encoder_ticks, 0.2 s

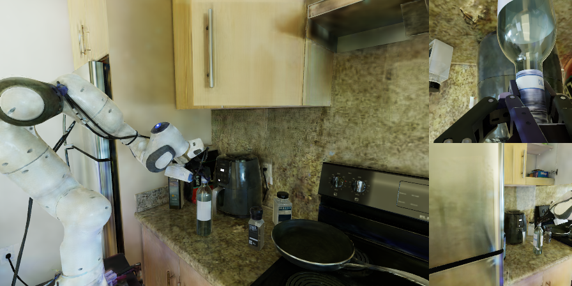R joints 18 -32 -18 -163 3 176 -17, 497 25 269, 67 15 -73, -21 98 2, 30. Camera -46 -736 565, 61 78 -14, 79 -62 -1
2258,1687,1841,193,2084,4054,1856,30

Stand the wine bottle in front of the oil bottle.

2246,1631,1914,188,2080,4044,1893,0
